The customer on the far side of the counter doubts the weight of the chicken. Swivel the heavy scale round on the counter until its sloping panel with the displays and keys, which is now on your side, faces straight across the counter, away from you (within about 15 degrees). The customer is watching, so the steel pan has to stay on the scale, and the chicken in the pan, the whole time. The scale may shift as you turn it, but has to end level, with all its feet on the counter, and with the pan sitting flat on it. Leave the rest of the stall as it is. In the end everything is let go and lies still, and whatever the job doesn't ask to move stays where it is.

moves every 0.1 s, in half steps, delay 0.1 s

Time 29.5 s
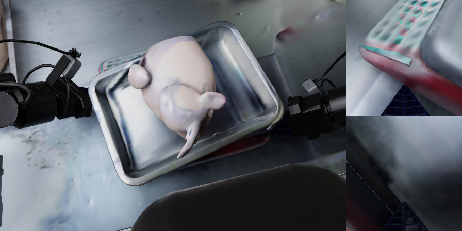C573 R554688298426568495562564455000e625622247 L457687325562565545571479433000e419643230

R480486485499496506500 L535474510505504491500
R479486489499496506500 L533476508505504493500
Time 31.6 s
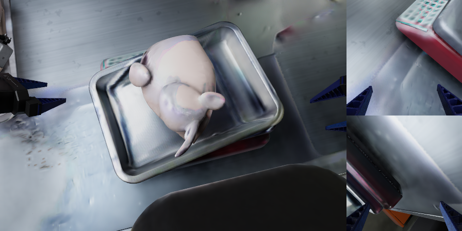C573 R584670306427569501559562449099e630608248 L429668318565566538572462441097e407628234

R504502499 L500504498500500500507
hold
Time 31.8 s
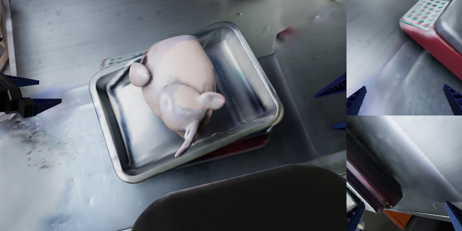C573 R584670306427569501558563448102e630608248 L429668318565565538572462441103e406627234

hold
hold
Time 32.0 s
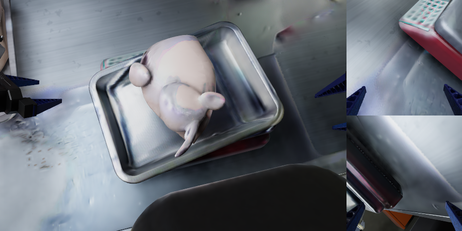C573 R585670306427569501558563448102e630608248 L429668317565565538572462441103e406627233

hold
hold
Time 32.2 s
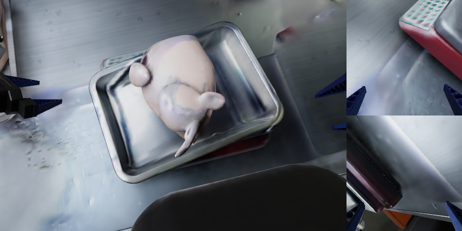C573 R585670306427569501558563448102e630608248 L429669317565565538572462441103e406627233

hold
hold
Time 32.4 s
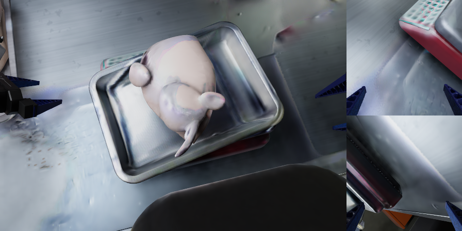C573 R585671306427569501558562448102e630608248 L429669317565566538572462441103e406627233

hold
hold
